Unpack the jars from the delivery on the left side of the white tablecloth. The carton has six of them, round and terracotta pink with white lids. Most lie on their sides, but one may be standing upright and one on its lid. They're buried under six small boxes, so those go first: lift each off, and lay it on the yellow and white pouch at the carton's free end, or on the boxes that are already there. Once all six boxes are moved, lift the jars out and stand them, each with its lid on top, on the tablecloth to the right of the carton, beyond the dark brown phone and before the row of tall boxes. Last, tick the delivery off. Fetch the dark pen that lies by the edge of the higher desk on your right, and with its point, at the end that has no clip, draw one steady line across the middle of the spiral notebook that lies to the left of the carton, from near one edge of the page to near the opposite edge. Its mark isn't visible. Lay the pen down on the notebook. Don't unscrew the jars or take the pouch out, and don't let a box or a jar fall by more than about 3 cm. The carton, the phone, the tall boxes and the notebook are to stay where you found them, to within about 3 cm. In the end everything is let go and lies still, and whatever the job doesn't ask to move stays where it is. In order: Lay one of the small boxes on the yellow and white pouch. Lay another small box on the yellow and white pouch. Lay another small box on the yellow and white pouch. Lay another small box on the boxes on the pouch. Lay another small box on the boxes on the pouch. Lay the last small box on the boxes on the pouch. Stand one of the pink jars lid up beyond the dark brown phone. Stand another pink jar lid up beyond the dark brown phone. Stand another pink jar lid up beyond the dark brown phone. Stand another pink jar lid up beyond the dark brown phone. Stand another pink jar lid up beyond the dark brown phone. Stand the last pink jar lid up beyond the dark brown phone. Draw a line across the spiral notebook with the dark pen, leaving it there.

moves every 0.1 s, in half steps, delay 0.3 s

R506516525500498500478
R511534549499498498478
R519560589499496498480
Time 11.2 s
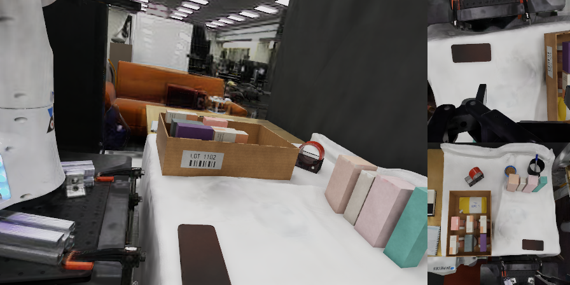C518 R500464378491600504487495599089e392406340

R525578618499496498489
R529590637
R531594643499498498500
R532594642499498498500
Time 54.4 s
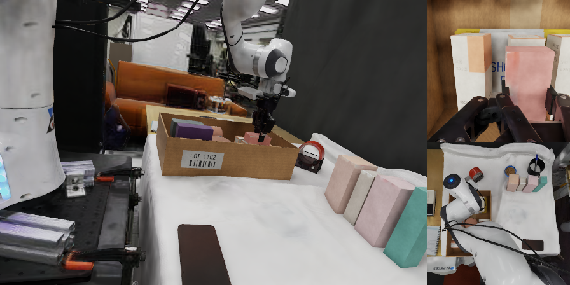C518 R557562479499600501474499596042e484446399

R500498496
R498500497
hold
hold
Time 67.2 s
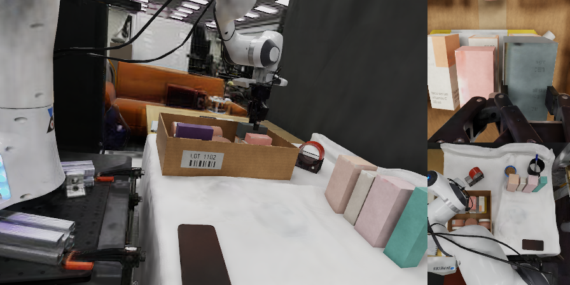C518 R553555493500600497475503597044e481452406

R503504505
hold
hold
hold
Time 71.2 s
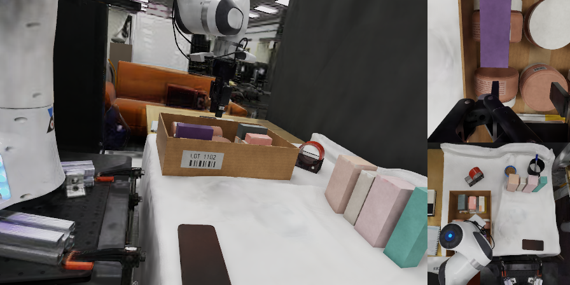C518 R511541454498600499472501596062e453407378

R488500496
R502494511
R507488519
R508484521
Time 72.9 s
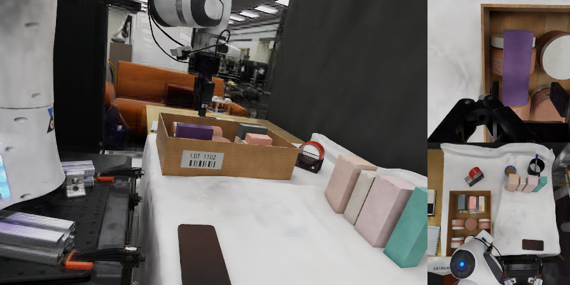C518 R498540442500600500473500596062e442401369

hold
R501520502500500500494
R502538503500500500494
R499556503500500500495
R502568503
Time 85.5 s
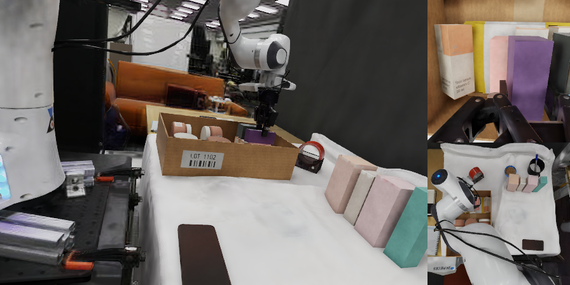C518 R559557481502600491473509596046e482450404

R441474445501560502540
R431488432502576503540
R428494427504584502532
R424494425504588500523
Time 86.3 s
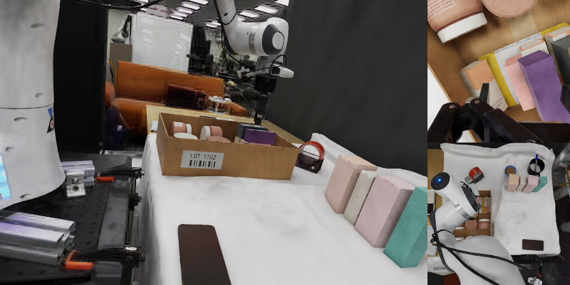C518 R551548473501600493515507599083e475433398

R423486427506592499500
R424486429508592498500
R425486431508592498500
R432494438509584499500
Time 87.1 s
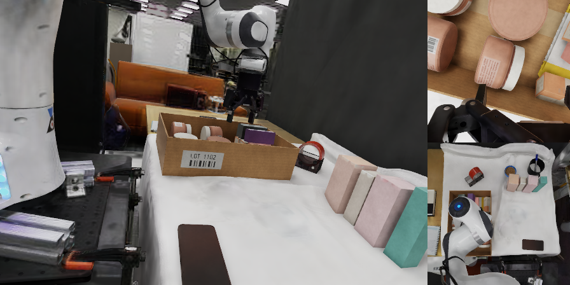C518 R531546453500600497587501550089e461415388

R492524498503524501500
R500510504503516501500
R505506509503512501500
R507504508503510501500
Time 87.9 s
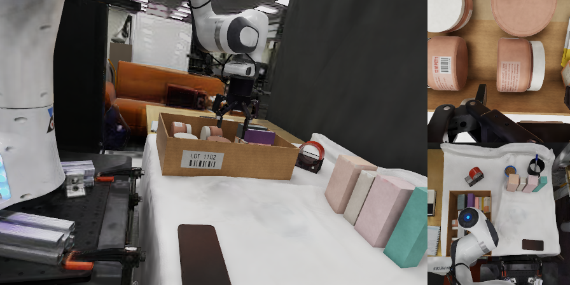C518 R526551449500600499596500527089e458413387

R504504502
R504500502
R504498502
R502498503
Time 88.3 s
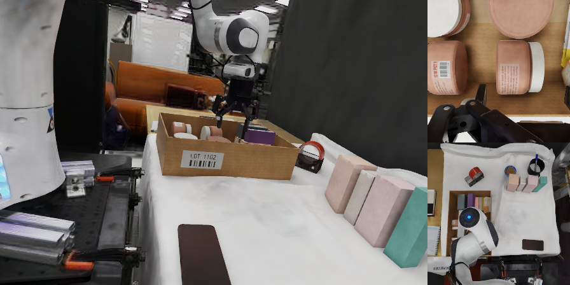C518 R526552449500600500597500525089e458413387

hold
hold
hold
hold
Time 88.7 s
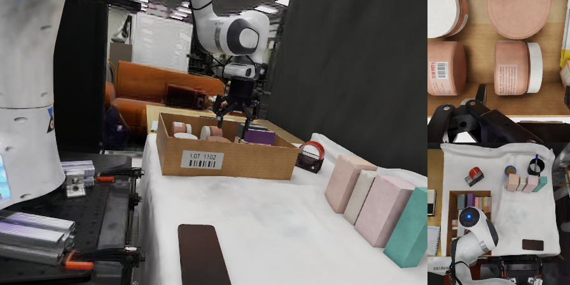C518 R527552450500600501597500524089e459414388

R501524502498498501500
R505546504498496501500
R505568504
R505582504500494500500
R502586503502494499500
R498582501503494501500
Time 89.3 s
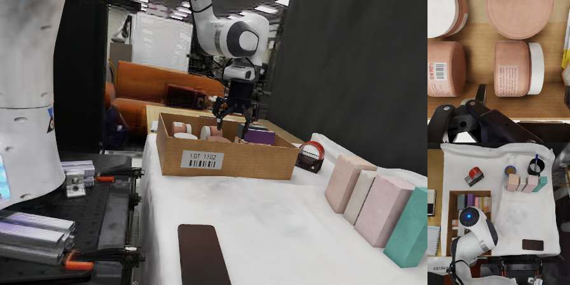C518 R527555449500600500597500524089e460415389

R499556503503494501500
R500530504503494501500
R502508508503494501500
R502496508504494500500
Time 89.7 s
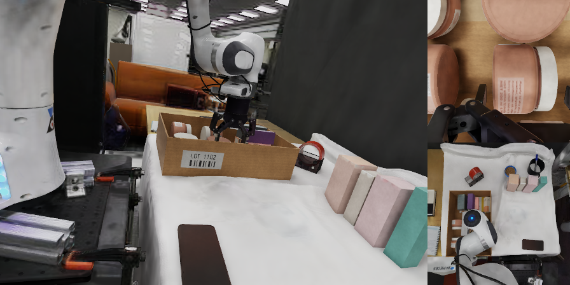C518 R527567449500600499597500525089e463421394

R501494506504496500500
R499496503
R498496501
R499496498
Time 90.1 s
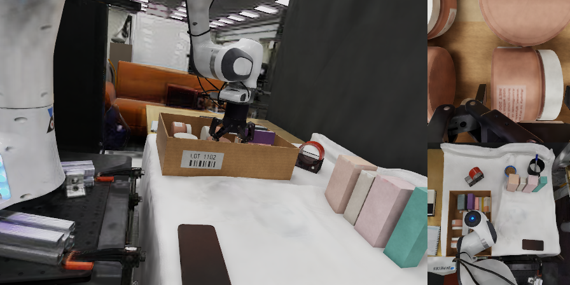C518 R527570449500600499597500525089e465423396

R498496497
R498496497
R496496498
R496496498
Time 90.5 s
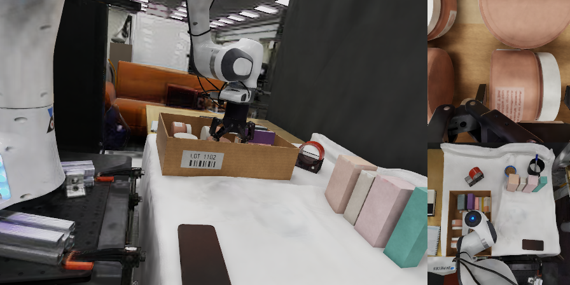C518 R527570450500600500596500527089e465423396

R496496498
R495496496
R495496496
R496498498500500500460
R496498498500500500460
R499498498500500500460
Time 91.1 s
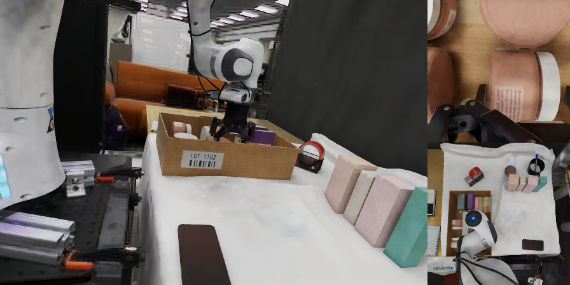C518 R527570450500600500596500527089e465423395

R500500500500500500460
R503500501500500500460
R503500501500500500460
R503500501500500500460
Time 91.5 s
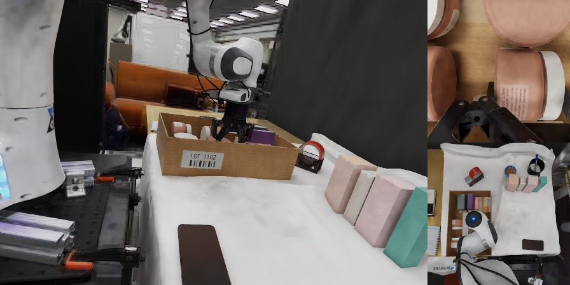C518 R527569449500600500596500527070e465422395

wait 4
R495470496
R489438490
R488388491500498500490
R483344492500496500490
R486316488502492499490
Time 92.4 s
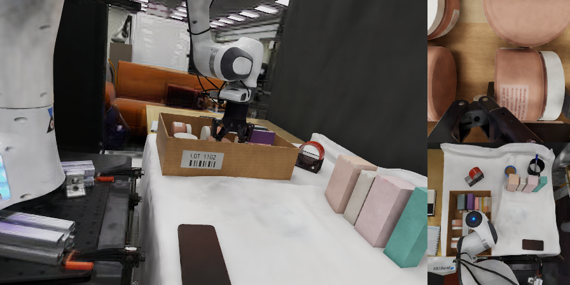C518 R527569450500600501596500527070e464421394

R490306483504488495490
R511344465513476490490
R534384449520464483490
R557448432530454480490
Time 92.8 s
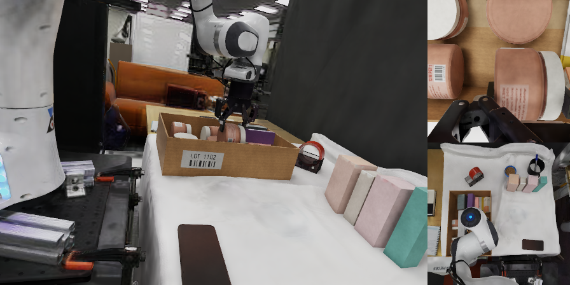C518 R527550451500600504596499528070e458413386

R549486442525464483490
R552512447525464483490
R539516464519470486490
R544516473524466485490
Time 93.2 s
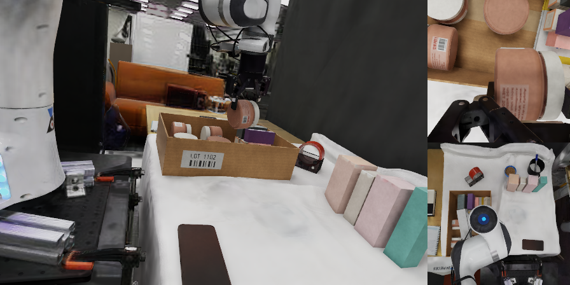C518 R533532446506598517589487544070e451405374

R546514479521470485490
R555518476525466483490
R555520478521470485490
R564524475525466483490
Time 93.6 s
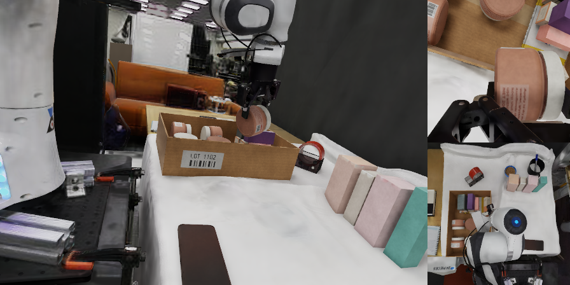C518 R540534439509595530579475555070e453405371

R562520483523468484490
R576522479529462482490
R566518490525468487490
R583522482533460485490
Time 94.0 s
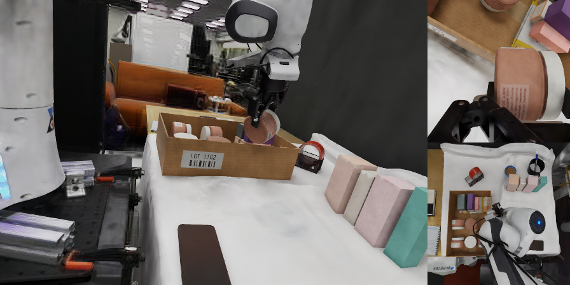C518 R545536433510590542569463562070e457406370

R597526474540450481490
R613530467547442476490
R625536455550438474490
R631542453552438473490
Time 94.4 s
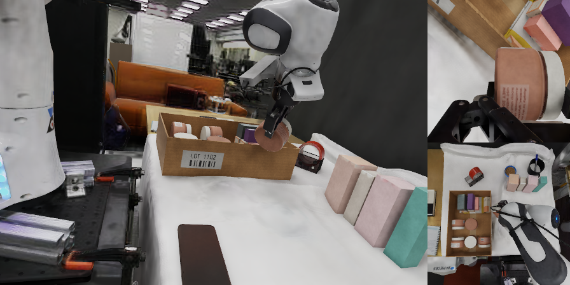C518 R555539427509582557550447568070e466410366

R631548453553436472490
R621558460548438475490
R610570461543440479490
R583594475531452486490
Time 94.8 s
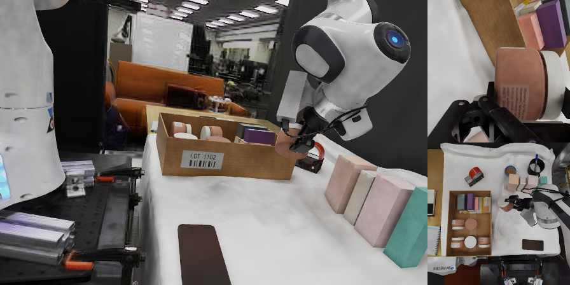C518 R567540419500567574524428565070e479417359

R559612490523464491490
R533624504514474496490
R514626512509480499490
R502606511504484502490
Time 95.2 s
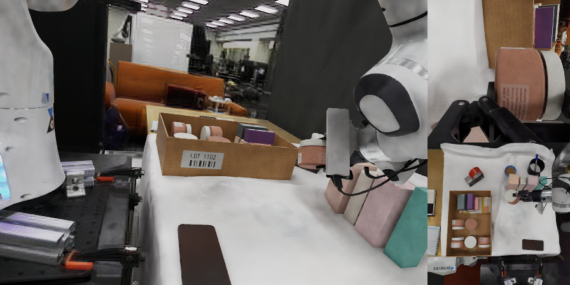C518 R583548410485548586495412548070e498440349

R497584507502488503490
R493564500500490504490
R489552497499492505490
R487538498499492505490
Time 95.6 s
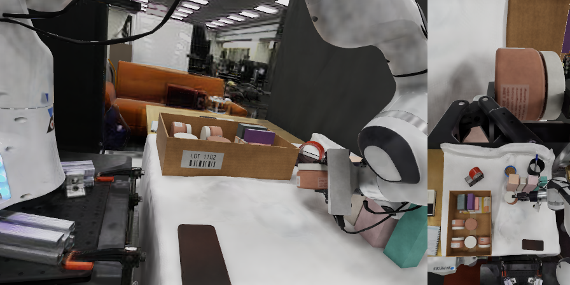C518 R586564410480544588489410542070e505457348

R487528498499492505490
R487520498499492505490
R487518498497494507490
R486516499497494507490
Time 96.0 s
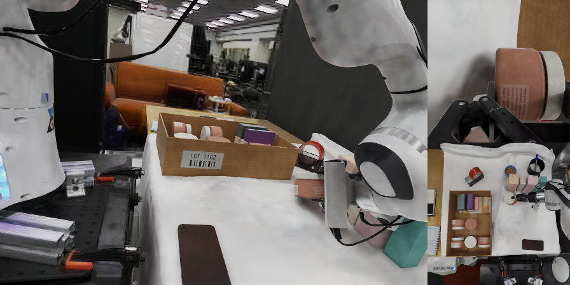C518 R586569410480543588488410542070e506463348

R486518499497494507490
R487516501499494505490
R494512501499498505490
R498506501
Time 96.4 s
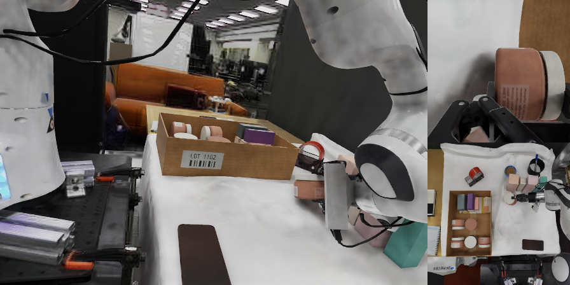C518 R586570410479544587487410542070e507463348

hold
R501496502
R500496500
R500496500
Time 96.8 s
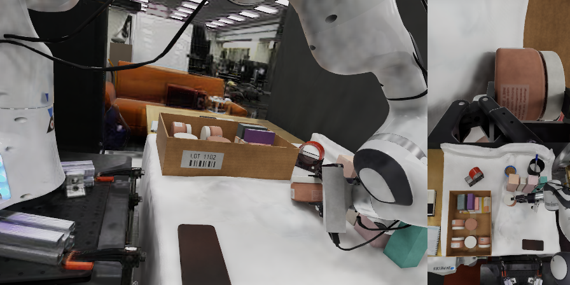C518 R584572410477544587488410542070e507465348

hold
hold
R497498499500500500519
R497498499500500500519
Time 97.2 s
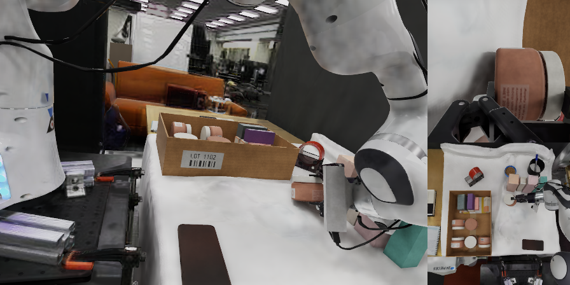C518 R585572410477544587489410542070e507465348

R497498499500500500519
R499500498500500500513
hold
hold
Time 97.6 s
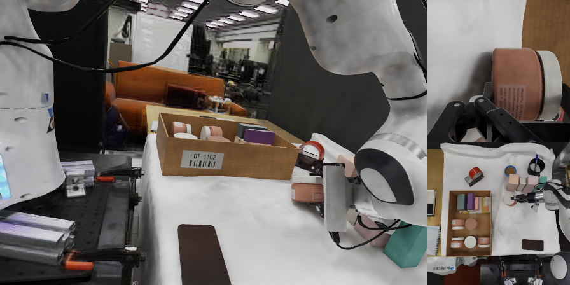C518 R585571410476543587489410542080e507465348

hold
hold
hold
hold
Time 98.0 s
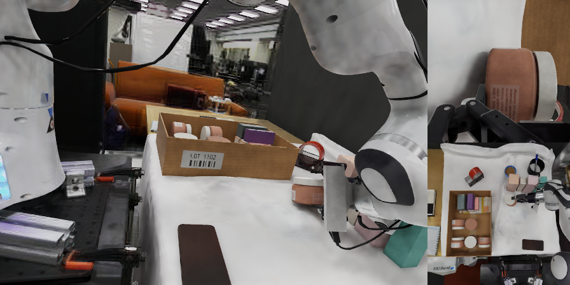C518 R585571410476543587489410542089e507465347

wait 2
R505502478
R511502456
R515496437
R521490426
R515448444498494497500
R510408466496490493500
R503368489492486491500
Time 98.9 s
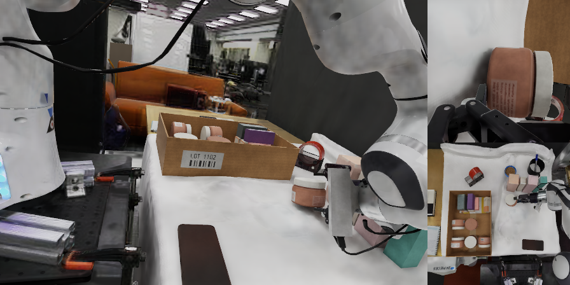C518 R585571405477544587489410542089e507465345

R496340500489484490500
R487328501488484488500
R478328502488484488500
R456342508486478485500
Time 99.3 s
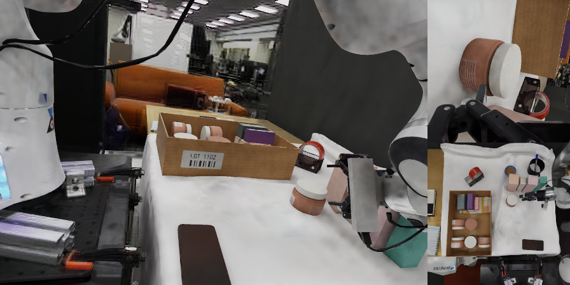C518 R588558399475544586484410541089e505460343

R438356514484474482500
R401410534479464473500
R372454552476456465500
R347506565475448459500
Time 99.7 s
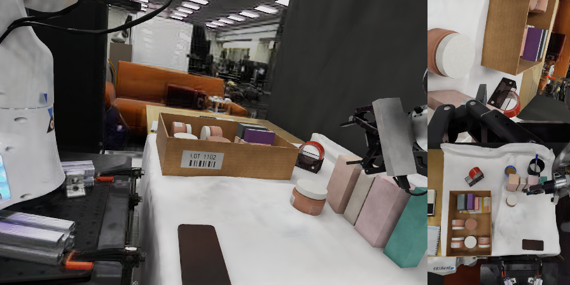C518 R587531399470550581473414543089e499443345

R338540568475446455500
R332556567475446452500
R332558562477446451500
R330554556477446451500
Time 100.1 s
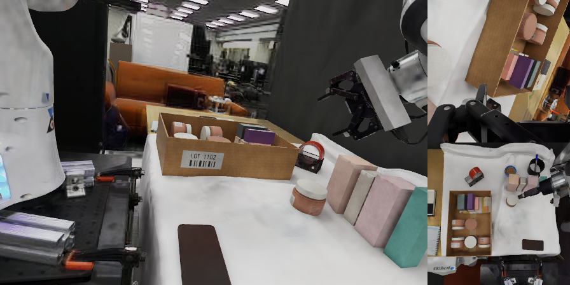C518 R572522406461564567451425544089e489427351

R335550551477444451500
R338546549477444451500
R341544550479444450500
R345544549479444450500
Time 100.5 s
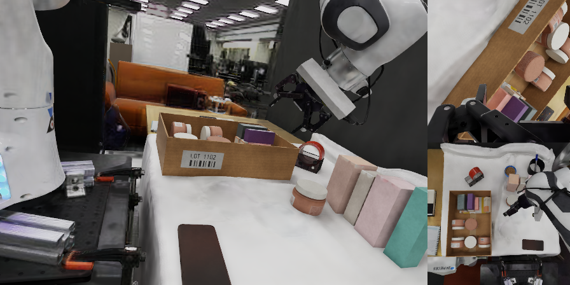C518 R549531419460579547426442534089e476415360

R348542550479444450500
R352540550479442450500
R355538550480444451500
R370538548481448453500
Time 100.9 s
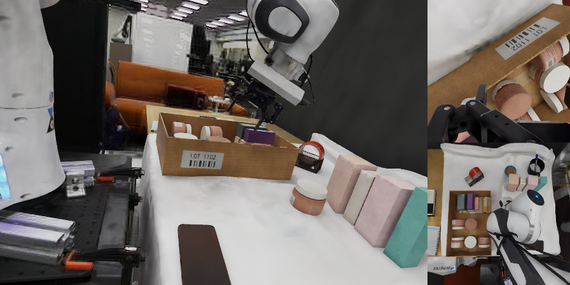C518 R525539429468591525408463516089e462407366

R387536545483452457500
R427534530487460463500
R462530518491468470500
R492518510498482480500
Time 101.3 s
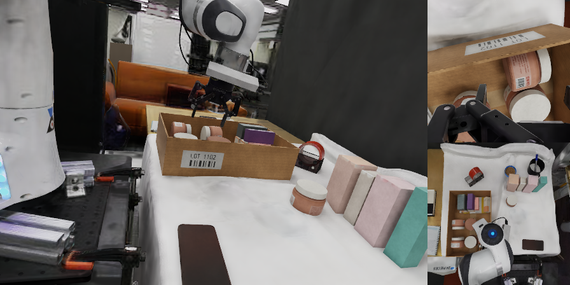C518 R502547438485599506402485490089e451404370

R507508508501492490500
R512504509504498495500
R512502512
R510502513
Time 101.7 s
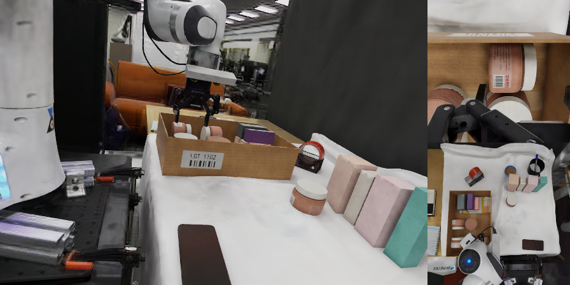C518 R494551440498600498403497474089e448404372

R508502514
R505502511
R501502509
R501502506
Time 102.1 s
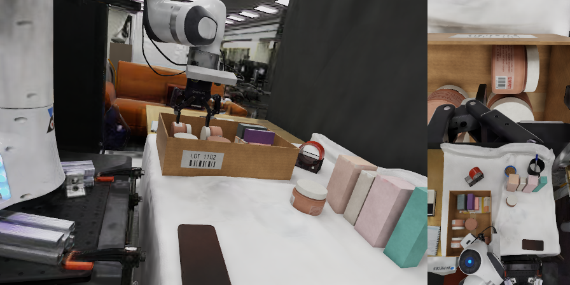C518 R495551440499600499403499474089e448404372

R500502504
hold
hold
hold
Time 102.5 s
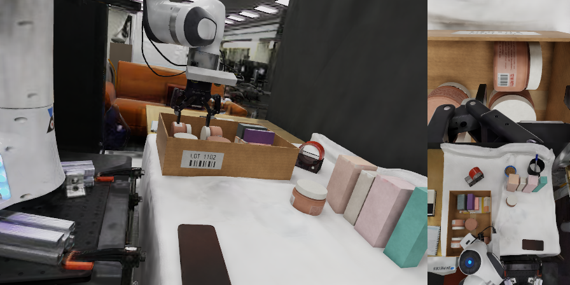C518 R495552441500600500404500474089e448404373

hold
R507514503
R509530504
R510544505500498500500
R510554505
R506562506
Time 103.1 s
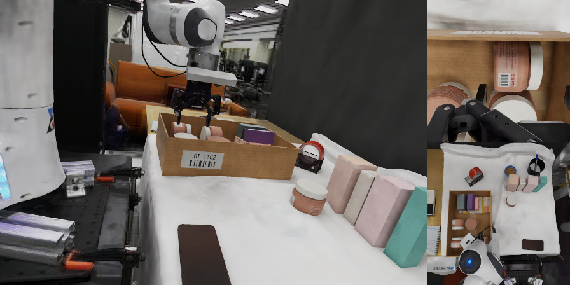C518 R495552441500600500404500473089e449404373

R502566503
R499568503
R496568500
R497548502
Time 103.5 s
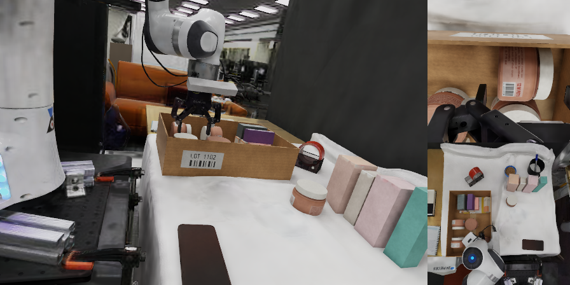C518 R497560440500600500404500472089e455407377

R499528503
R501510506
R503498505
R502496503
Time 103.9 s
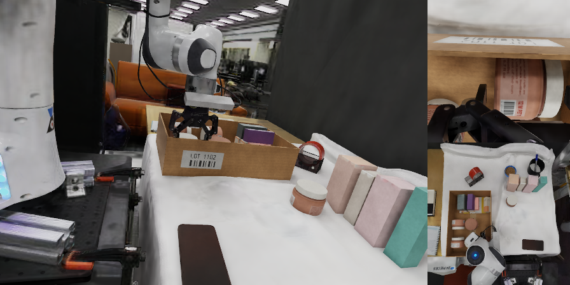C518 R496568440500600500404500472089e460412381

R501496502
hold
hold
hold
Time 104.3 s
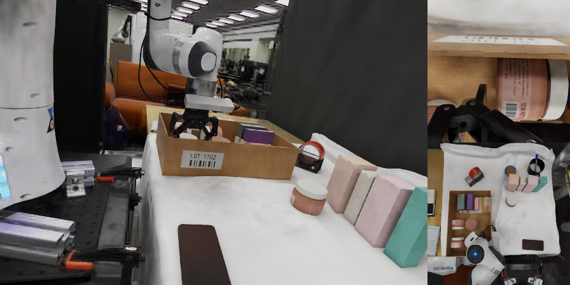C518 R496570440500600500404500472089e462413382

hold
R499498498498500501460
R499498498498500501460
R499498498498500501460
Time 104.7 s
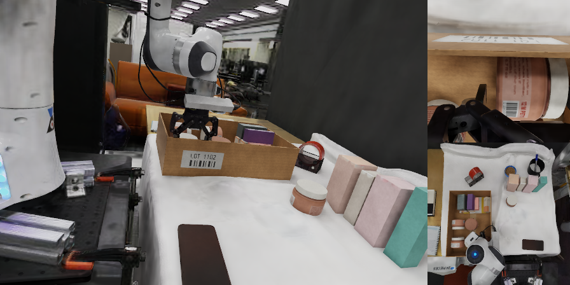C518 R496570441500600500404500473089e462413382

R499498498498500501460
R499498498498500501460
R499498498498500501460
R499498498500500500460
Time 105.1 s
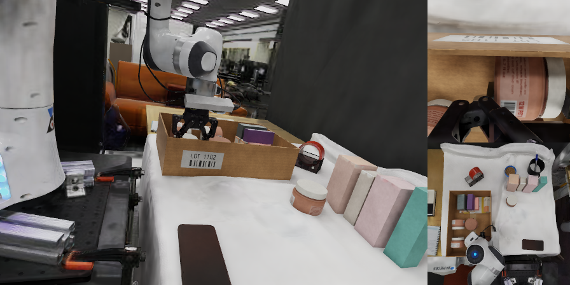C518 R496570441500600500404500473070e462413382

hold
hold
hold
hold
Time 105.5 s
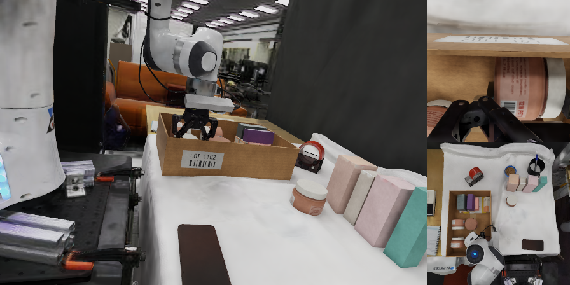C518 R496570441500600500404500473070e461412382

R493466492
R487436487
R486384488501502502490
R488340488
R498314485504504502490
R503306482505506501490
R526342466513520513490
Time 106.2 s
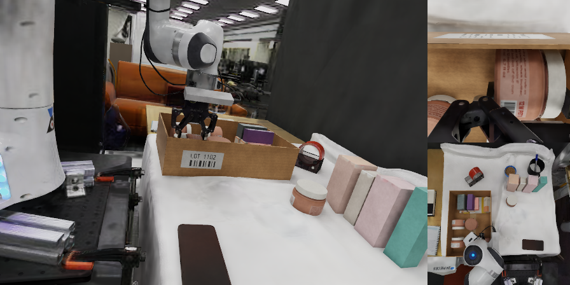C518 R495563441498600499403498474070e457409378

R549382454518532522490
R580444442525546534490
R605490438529554541490
R619522442531558547490
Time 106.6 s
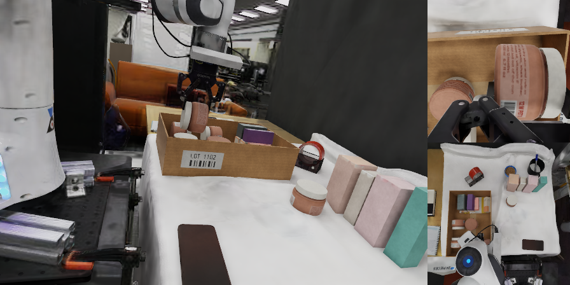C518 R496537439493600502402493482070e440400367

R623538449532560549490
R627544458533560550490
R630546463535562549490
R633544464535562549490
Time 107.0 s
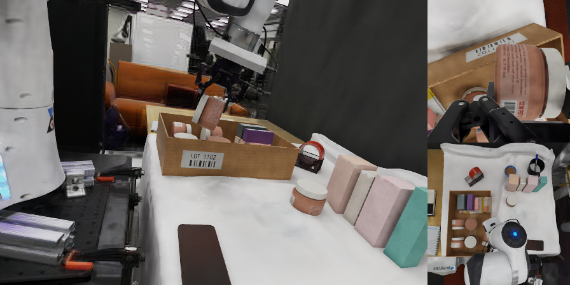C518 R507532428477596518404475509070e442400362

R635544460535562549490
R637544456534564548490
R639544455534564548490
R638546454532566549490
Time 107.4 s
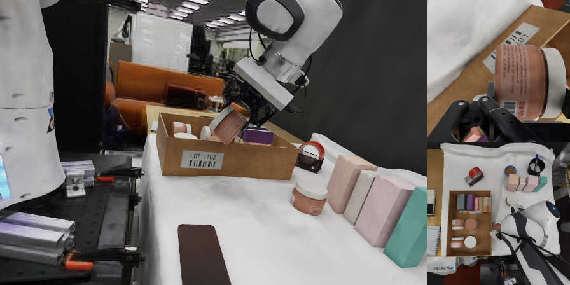C518 R523537419463583542421449533070e459406361

R638546454533566550490
R632552455531564547490
R626558456528560546490
R596578470522546536490
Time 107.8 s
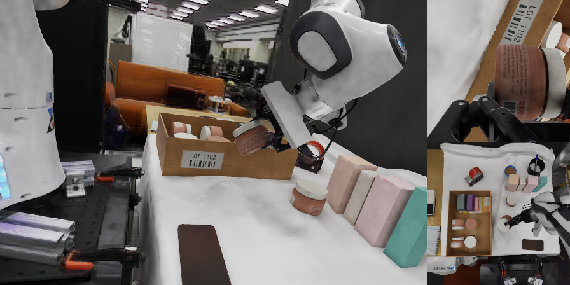C518 R540542411463566566449426545070e477415356

R570596481517534527490
R546608495511522519490
R530614503510516513490
R521598504507512508490
